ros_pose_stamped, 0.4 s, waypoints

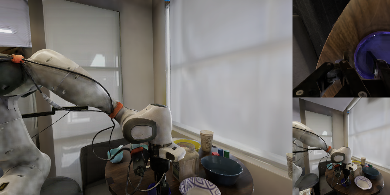R 428 -120 21, 0 0 -100, 31 95 0, 35. Camera 165 -555 427, 44 90 -7, 90 -44 -2
pose: {position: {x: 0.4275, y: -0.1199, z: 0.0214}, orientation: {x: 0.154, y: 0.988, z: 0.002, w: 0.000}}
gripper: {position: 0.0353}

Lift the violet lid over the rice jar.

pose: {position: {x: 0.4310, y: -0.1216, z: 0.0180}, orientation: {x: 0.156, y: 0.988, z: 0.002, w: -0.001}}
gripper: {position: 0.0360}
